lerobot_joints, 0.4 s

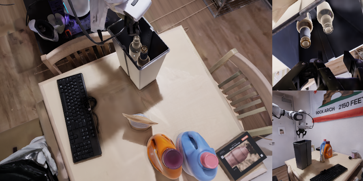R joints -32 -6 39 -105 20 100 -66, 524 153 415, -2 27 -96, -92 37 12, 43. Camera 897 -20 1023, -25 11 -96, 42 91 -1
{"j1.pos": -32.2, "j2.pos": -6.3, "j3.pos": 38.9, "j4.pos": -104.8, "j5.pos": 20.3, "j6.pos": 99.9, "j7.pos": -65.7, "grip.pos": 48}

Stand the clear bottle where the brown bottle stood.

{"j1.pos": -31.5, "j2.pos": -9.6, "j3.pos": 39.2, "j4.pos": -111.5, "j5.pos": 21.3, "j6.pos": 103.3, "j7.pos": -67.2, "grip.pos": 55}
